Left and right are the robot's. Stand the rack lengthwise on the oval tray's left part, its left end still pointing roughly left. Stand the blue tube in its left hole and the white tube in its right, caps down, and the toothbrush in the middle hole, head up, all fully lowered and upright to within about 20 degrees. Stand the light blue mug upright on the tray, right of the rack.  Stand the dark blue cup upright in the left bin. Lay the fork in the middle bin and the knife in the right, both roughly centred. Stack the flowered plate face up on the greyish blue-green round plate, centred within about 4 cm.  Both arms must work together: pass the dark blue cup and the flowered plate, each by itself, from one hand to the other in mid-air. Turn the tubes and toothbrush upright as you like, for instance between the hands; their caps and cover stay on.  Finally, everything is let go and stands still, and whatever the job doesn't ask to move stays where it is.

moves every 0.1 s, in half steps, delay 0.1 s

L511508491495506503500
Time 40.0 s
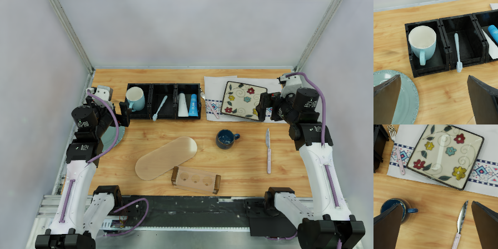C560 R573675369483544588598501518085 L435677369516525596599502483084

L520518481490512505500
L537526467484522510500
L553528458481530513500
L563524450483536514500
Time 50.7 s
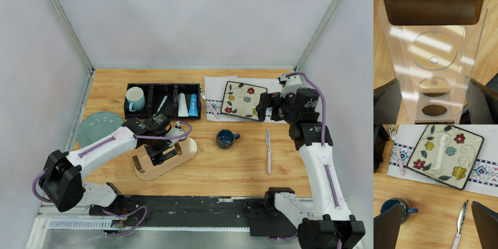C560 R573675369483544588598501518085 L466717338523594523544511411075

L483506507501488496490
L484508505501488496490
L487508502501490496490
L491504501501492496490
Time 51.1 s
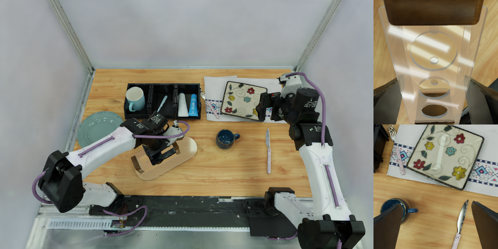C560 R573675369483544588598501518085 L465719339523594524547511412075

L494502500501494496490
L496498501501494496490
L494498500501494496490
L494498500499494496490
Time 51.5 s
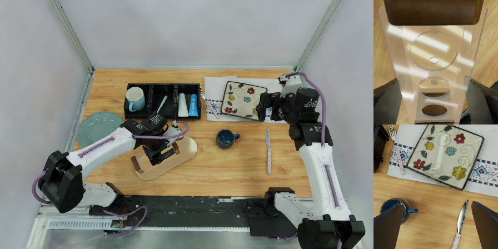C560 R573675369483544588598501518085 L465719339523594524547511412075

L494498498499494496490
L496498499
L499498496
L501500496
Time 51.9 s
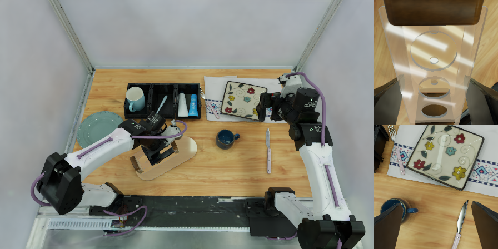C560 R573675369483544588598501518085 L463719339523594525549511413075

hold
hold
hold
hold
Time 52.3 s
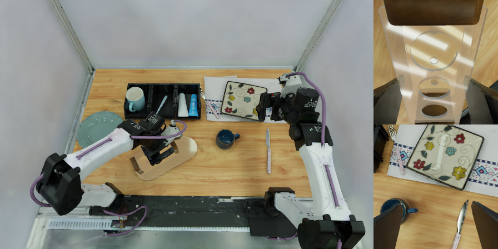C560 R573675369483544588598501518085 L464719339524594525550510414075

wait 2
L501510502496500505490
L503520503491500508490
L506534506486500512490
L508544509483500516490
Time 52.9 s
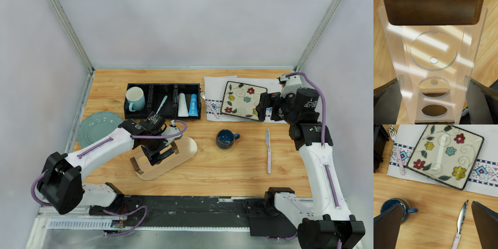C560 R573675369483544588598501518085 L464721338523595522550509414075

L511536512485502514490
L514524517491502510490
L513506519
L509504511
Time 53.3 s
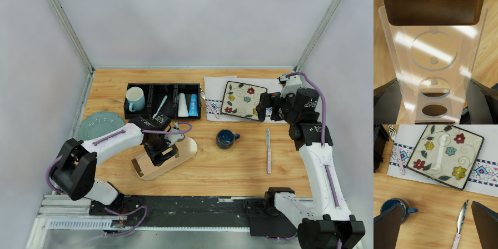C560 R573675369483544588598501518085 L464726339516598514549505413075

L506504506
L506504506
L504504507499502504514
L504504507497502503510
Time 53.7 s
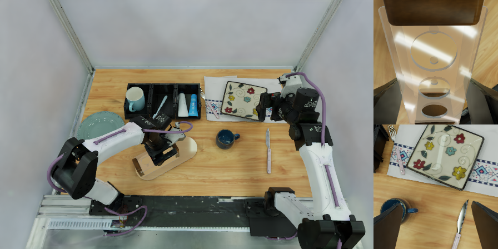C560 R573675369483544588598501518085 L464726339516598514549505413075

L503504505499500504509
hold
hold
L498496501
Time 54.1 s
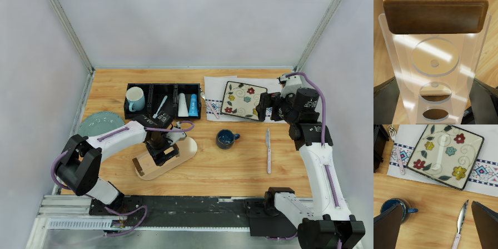C560 R573675369483544588598501518085 L465727340515598513549504413083

L498496501
R492502506504500493500 L496496499
R486504510509498486500 L496498499
R466510517514492475500 L497488497503500497500
R456514522520488469500 L497476495508500494500
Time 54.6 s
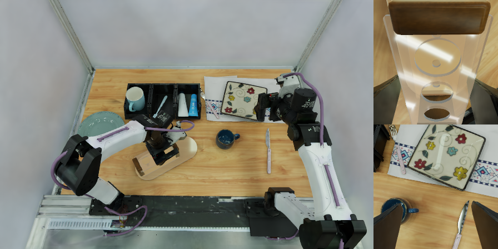C560 R570676369482545588598498521085 L465727341515598514549505413083

R446512525524484463460 L497462495514500490500
R448508528527484460460 L496454493517500486500
R446506532529482461460 L491452487514500488500
R446510534529480461484 L487458481512500489500
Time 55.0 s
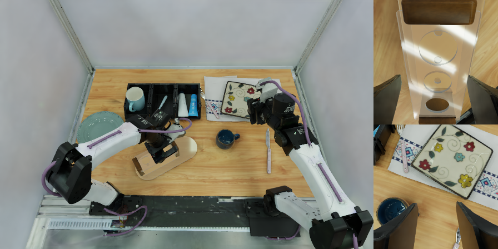C560 R559681371478541588592480533042 L466719342523594524550510414083

R447518536526480462489 L480464477504500495500
R445520536526480464500 L475466478498498499500
R441518534527478466500 L469470486494492500500
R440516532526478468500 L466466496495488496500
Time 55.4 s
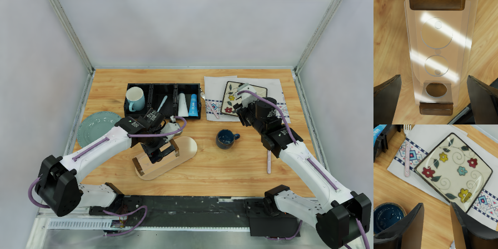C560 R550687374473539588582462542031 L464713340524593527551511415083

R438518531526476470500 L453464509498480493500
R437516529525476472500 L446466511499476489500
R435518528527476475500 L440476513499474489460
R434518526527474475500 L439482515497472489460
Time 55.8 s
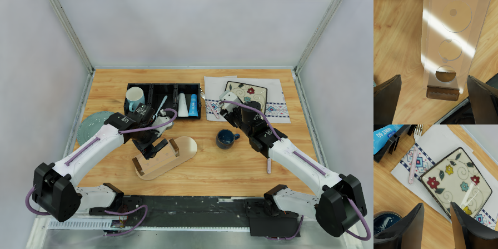C560 R540693377466538586569448550031 L455709343523592531564510423073

R432516525528472475500 L439490515497472491470
R430514523528470475500 L439494515497472491500
R427512521530468478500 L439494515498472493500
R423510520532464478500 L438494517500472494500
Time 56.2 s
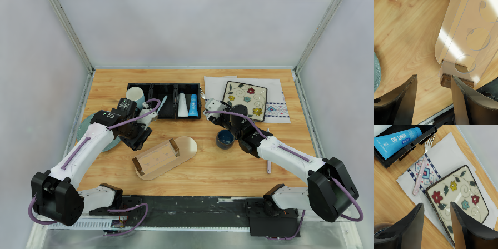C560 R531699380459535584554436554031 L444708346518592534578507438043

R421514520534460477500 L438496517499472496500
R419514517536456478500 L438496517501470496500
R422520516536454478500 L440498517501472498500
R424522515536454478500 L441500515500472500500
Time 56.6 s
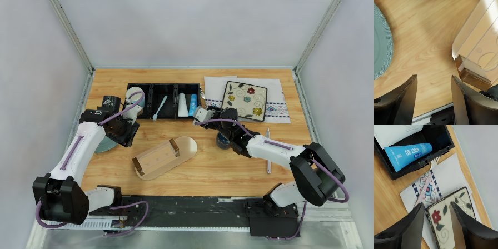C560 R521705383448533579535424555031 L434707348512592536588507454043

R433526513533458481500 L447502515500476500500
R441528509530460484500 L451504516499478502500
R451526504527466487500 L456508514499482504500
R459522504524470491500 L460508515499484504500
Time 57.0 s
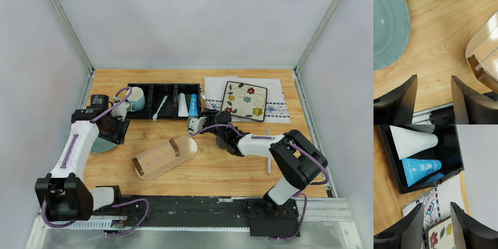C560 R515712385439532573519417553031 L427707349507593537593507464043

R468518503521476492500 L464506514501486504500
R472514504518480495500 L468504515501486502500
R478512504516484496500 L472504517503488503500
R482512503514486496500 L474504517503490503500
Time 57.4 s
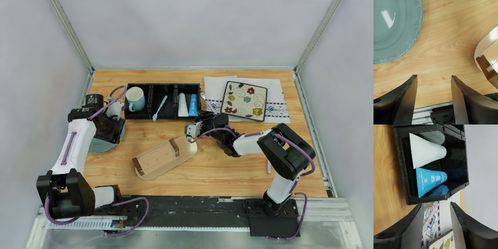C560 R510718386433531568508413548031 L422708350502593536595509472043

R487510502511488497500 L478504516503492503500
R487508502511490497500 L479504514503492503500
R487508502509490499500 L479504514504492501500
R489510503509492499500 L479504514504492501500
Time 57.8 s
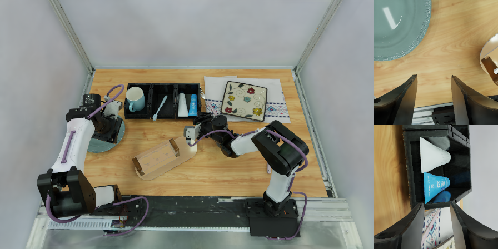C560 R509721387431531565504411546031 L419709350500593536596510475043

R491510503507492498500 L479506514504492501500
R489508503508492500500 L481506515503494503500
R491502503508494500500 L485504514503494503500
R493496504508494502500 L490504512
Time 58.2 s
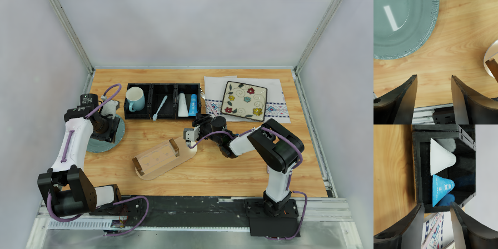C560 R508724386430532564501411546031 L417709351498593536597511478043

R495490503506496502500 L493504510
R495488503505496504500 L495504511
R495490503505498504500 L495504511
R497490503505498504500 L495504509
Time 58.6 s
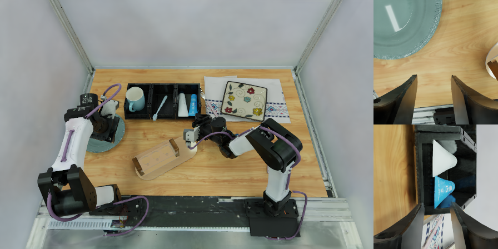C560 R507724386429531563500411545031 L417709352497593537597512479043

R497492503 L496502505
R498496501
R500500500
hold
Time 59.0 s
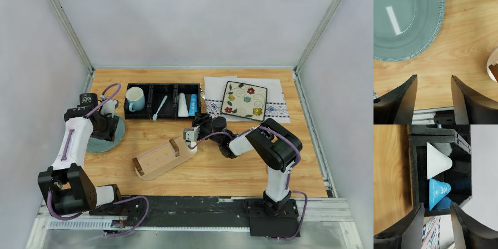C560 R507722387428529564502410543031 L416709352497593537597512479043

hold
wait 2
R500516506497500497500
R498526512495502496500
R491528522
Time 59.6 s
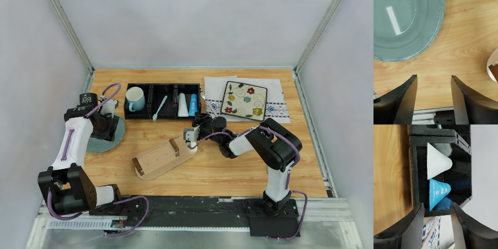C560 R507725387429531563501410544031 L416709352497593537597512480043

R479514533
R473490540505502504500
R475478540507502504500
R483484528505502504491
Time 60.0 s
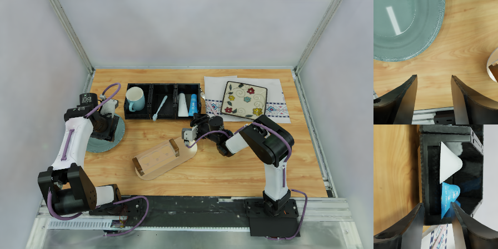C560 R505728390429532563500411545031 L416709352497593537597512480043

R490492518503502503491
R494494513503502503493
R495490511
R495486511503502503477
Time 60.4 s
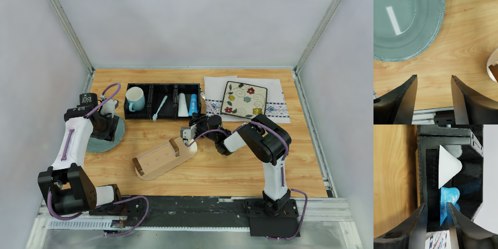C560 R504729391429532563500411545023 L416709352497593537597512480043

R495482511503502503477
R495488509502500501486
R497502503
R498502501
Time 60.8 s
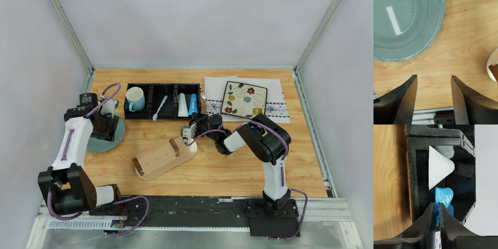C560 R504726393429528564502409542002 L416709352497593537597512480043

R496502501
R498504499
hold
R501504498
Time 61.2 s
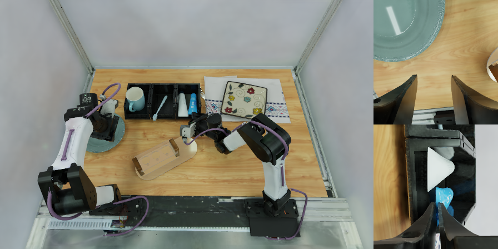C560 R504726394429529564501409542002 L416709352497593537597512480043

R504490495499500502499
R504476495503500505499
R506458494506500506499
R505440491510500509499
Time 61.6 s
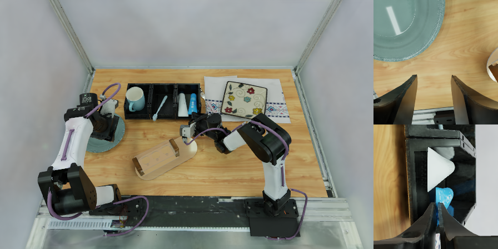C560 R504726393429530564501410543002 L416709352497593537597512480043

R505430489512500510499
R505426491513500512499
R504440495514500510499
R503454497512500510500
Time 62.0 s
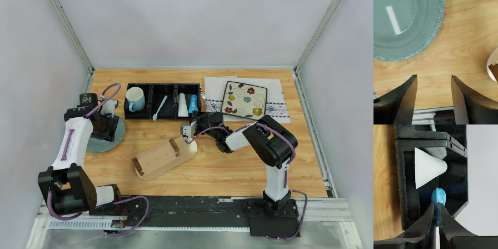C560 R504720393429528565503409542001 L416709352497593537597512480043

R501464496512500508500
R501462498512500508500
R501462498512500508500
R502462499512500508500
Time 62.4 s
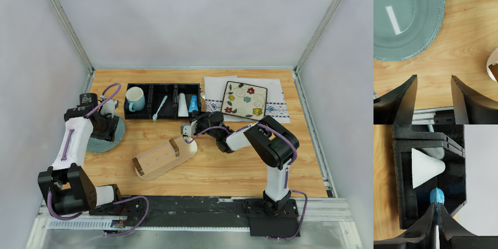C560 R505720392429528565503409542000 L416709352497593537597512480043

R502464501512500508500
R497464503512500508500
R496466507512500508500
R496472507510500507500
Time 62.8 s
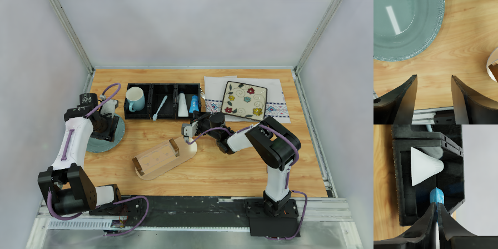C560 R505718392428525565504408540000 L416709352497593537597512480043

R498480506507500504500
R498490501
hold
hold
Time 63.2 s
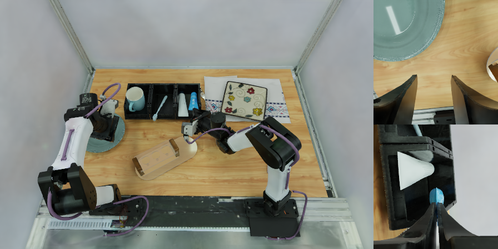C560 R505715392428521566506407537000 L416709352497593537597512480043

R502504501
R502504501
R502486499502500501500
R501470496505500504500
R504452495508500507500
R506444494508500507500
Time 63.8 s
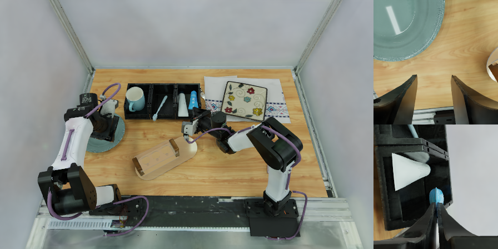C560 R505711392427518566508407534000 L416709352497593537597512480043

R505444489505502506500
R503448484501500504500
R494468473491500503500
R484490464481498500500
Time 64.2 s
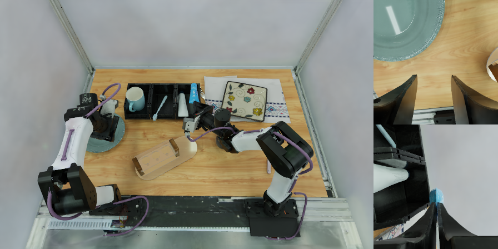C560 R505698391427509567514405528001 L416709352497593537597512480043

R466502446470496501500
R455504434462496501500
R451496428460496502500
R465498452466500502500
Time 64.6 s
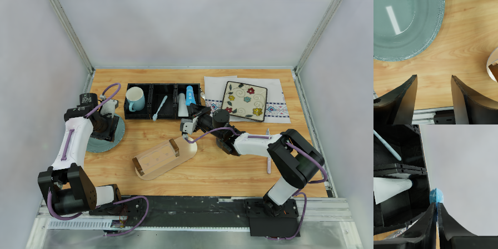C560 R500695383424513563514408537001 L416709352497593537597512480043

R466494462468502503500
R469494465468504503500
R461492457464504502500
R455480449463502505500
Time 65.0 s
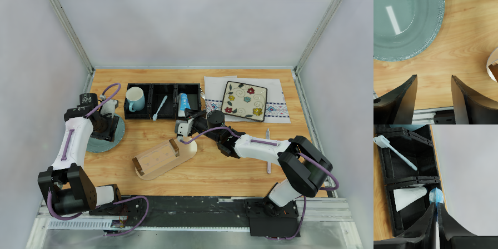C560 R494693374422520559516415550001 L416709352497593537597512480043

R455472449461504505500
R459476450459506504500
R459482448455506503500
R460488446454506501500
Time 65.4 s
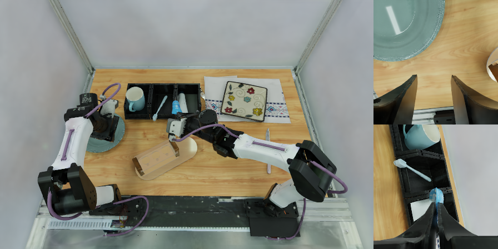C560 R486686366420524555520424562001 L416709352497593537597512480043

R462490447454508501500
R462488447452508500500
R460490446452510500500
R460496446451510497500
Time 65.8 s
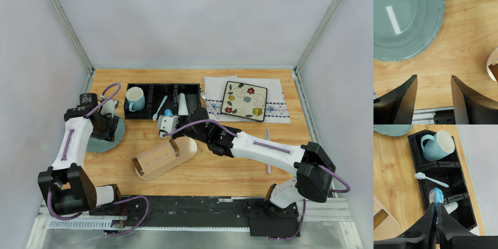C560 R480680359419530551523436574001 L416709352497593537597512480043

R457508443449510495500
R455522442447508490500
R455530442447508488500
R457530443447508488500
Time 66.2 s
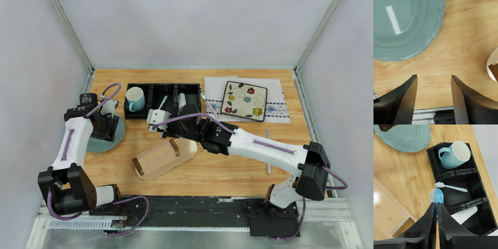C560 R472673349418537544526455585001 L416709352497593537597512480043

R457528443449510489500
R457528443451508489500
R459530448455508488500
R462534453460508488500
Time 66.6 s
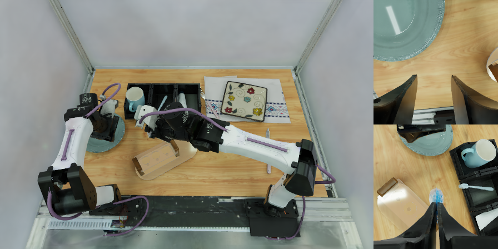C560 R465671342419544538528472592001 L416709352497593537597512480043

R467538457464506487500
R470540462468506488500
R475542465470506489500
R478542470474504490500
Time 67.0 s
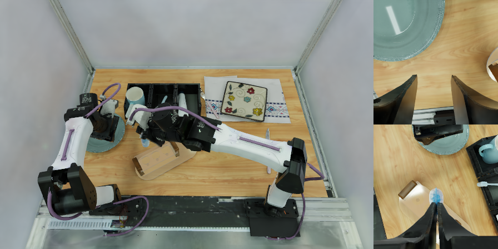C560 R461672337420549534531484594000 L416709352497593537597512480043

R478540475476504489500
R480540475478504489500
R482540478480504490500
R484542478482502490500
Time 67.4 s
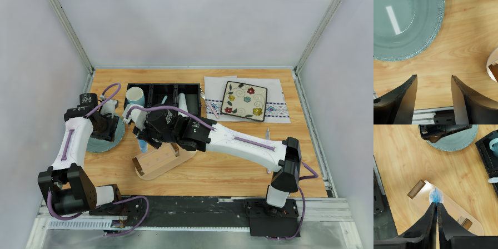C560 R459673335421552533533491594000 L416709352497593537597512480043

R487542481484502491500
R486542483484502491500
R488542486486502491500
R488546486486502490500
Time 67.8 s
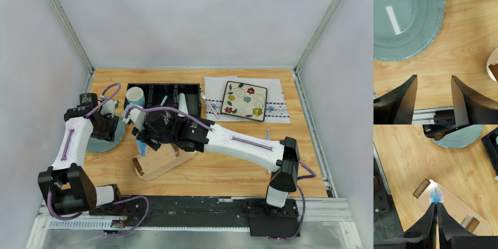C560 R458675334422553532534495594000 L416709352497593537597512480043

R490544486488502490500
R490542486491500489500
R491540487491500489500
R491540489493500489500
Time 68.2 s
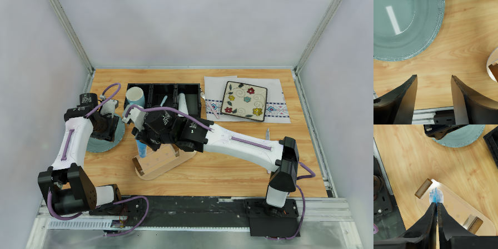C560 R458675334422554532536497593000 L416709352497593537597512480043

R491540489493500489500
R491540489493498489500
R493536489493498489500
R498522493496500493500
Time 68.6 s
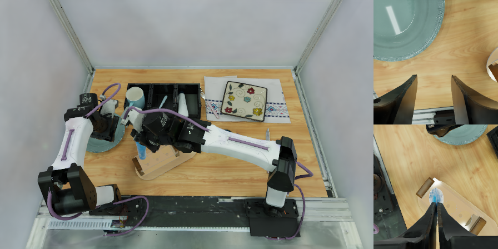C560 R457680333424557530535498594000 L416709352497593537597512480043

R501502496
R501486498
R499484502
R499488502
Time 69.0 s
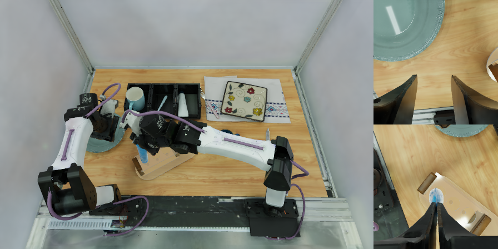C560 R457681332425559529535499594000 L416709352497593537597512480043

R501492502
R502492501
R502492501
R502494501
R502494501
R502494501
R502494501
R502494501
R502494501
R500494500
R502494501
R500494500
R500494500
hold
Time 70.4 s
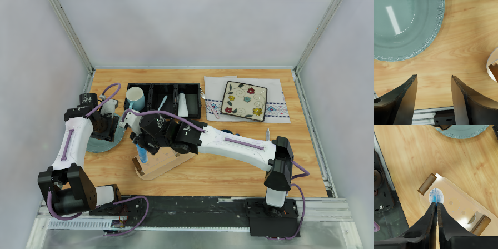C560 R457681332424559529535499594000 L416709352497593537597512480043

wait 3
R500504506
R499508510499502498500
R500512515
R500516519
R497522518497502495500
R495526515498502493500
R493532515498502493500
R492538512497502491500
